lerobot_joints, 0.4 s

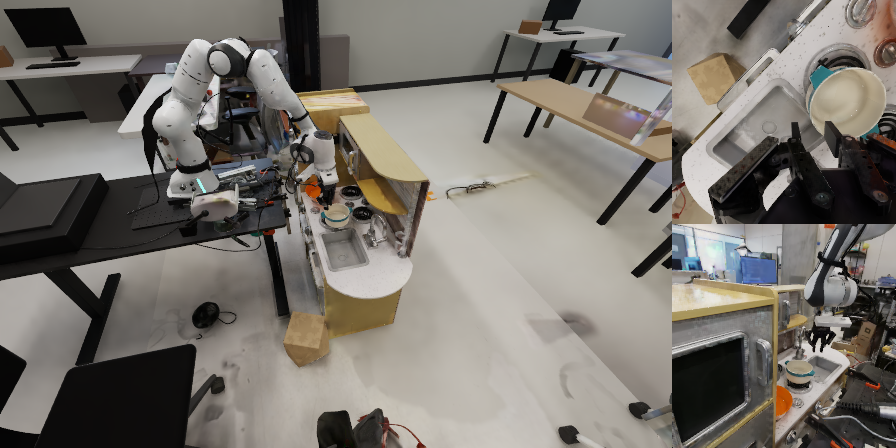R joints -11 38 -9 -118 16 157 8, 544 -213 168, 3 2 -100, 65 76 4, 32. Camera 339 -1246 999, 17 72 -67, 97 -23 0
{"j1.pos": -11.4, "j2.pos": 38.1, "j3.pos": -9.2, "j4.pos": -118.2, "j5.pos": 16.5, "j6.pos": 156.9, "j7.pos": 7.5, "grip.pos": 37}

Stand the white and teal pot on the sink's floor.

{"j1.pos": -12.1, "j2.pos": 46.7, "j3.pos": -7.3, "j4.pos": -112.1, "j5.pos": 17.7, "j6.pos": 159.5, "j7.pos": 7.7, "grip.pos": 37}
